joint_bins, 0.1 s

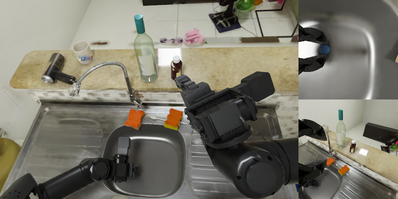R joints -112 -31 80 -131 -164 -70 -78, 489 10 566, 71 26 -65, -53 -40 -74, 55. L joints -55 54 -82 -94 114 29 48, 459 248 17, 34 0 -94, 0 -100 0, 30. Camera 97 10 1067, 59 15 -80, 10 -99 -11

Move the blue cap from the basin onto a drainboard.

128 128 128 128 128 128 128 153 127 130 129 125 129 128 130 0
